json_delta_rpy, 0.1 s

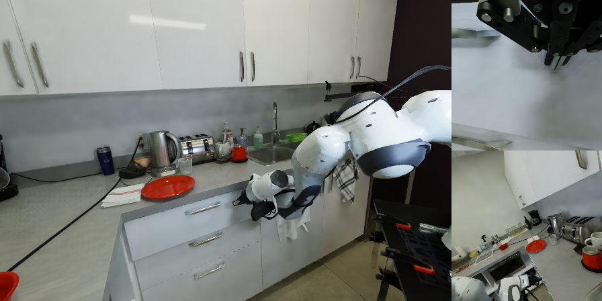R 777 -18 -104, 74 -28 -62, -36 -93 -1, 1. Camera 371 700 380, 51 -83 -24, -86 -50 -8

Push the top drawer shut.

{"arm": {"position": {"x": 2.5, "y": -1.6, "z": -0.1}, "grip": 0.00}}
